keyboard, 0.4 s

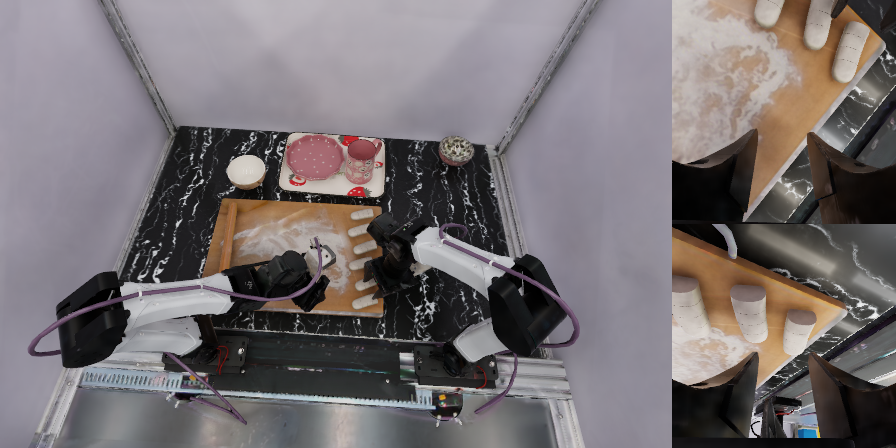R 117 862 323, -9 100 -2, 40 2 -92, 46. L -27 854 312, 65 67 37, 59 -13 -80, 46. Camera 934, 2 86 51, 100 -2 0

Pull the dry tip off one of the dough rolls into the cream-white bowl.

R> a1 f1 s1 x1 L> d31 f6 s14 i4 e8 x1
